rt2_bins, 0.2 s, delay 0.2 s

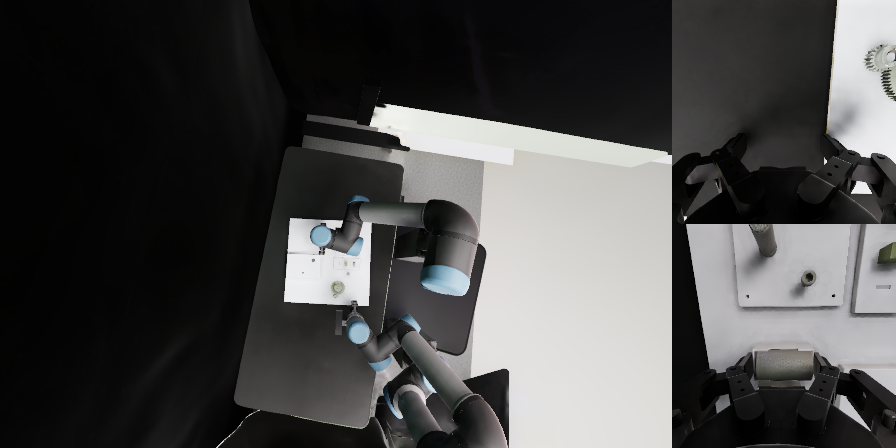R 507 -184 31, 1 -3 -100, -11 99 -3, 64. L 317 133 9, 0 1 -100, 12 -99 -1, 85. Camera 434 -82 1293, 2 -14 -99, -99 -16 0

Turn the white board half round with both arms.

0 132 133 129 128 128 136 183 122 125 128 128 127 137 0
